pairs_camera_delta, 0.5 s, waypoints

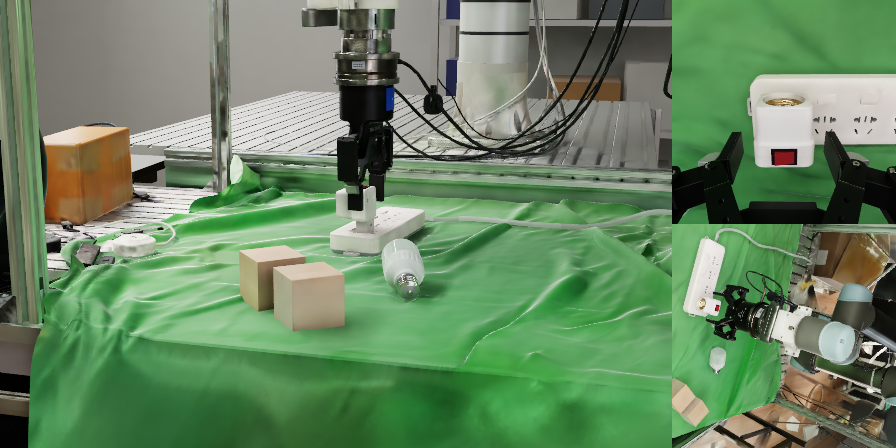R 43 -31 1386, 0 97 22, 42 -21 89, 71. Camera 346, 0 -98 -22

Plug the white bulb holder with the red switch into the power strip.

position x=-1 y=-65 z=-15 rotation rx=+0.1 ry=+0.0 rz=+0.1 grip=-1
